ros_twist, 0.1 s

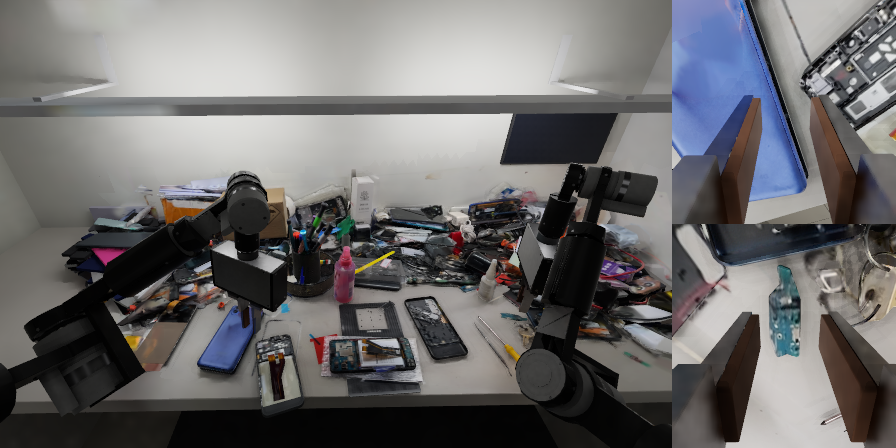R 649 -419 51, 0 0 -100, -96 29 0, 24. L 586 167 57, -6 8 -99, -46 -89 -5, 20. Base. Camera 127 1 557, 86 -1 -50, -1 -100 0

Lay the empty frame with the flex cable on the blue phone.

right_twist: {linear: {x: 0.000, y: 0.000, z: 0.000}, angular: {x: 0.00, y: 0.00, z: 0.00}}
right_gripper: {position: 0.024}
left_twist: {linear: {x: -0.006, y: -0.005, z: -0.009}, angular: {x: 0.01, y: -0.02, z: 0.07}}
left_gripper: {position: 0.019}
cmd_vel: {linear: {x: 0.000, y: 0.000}, angular: {z: 0.00}}
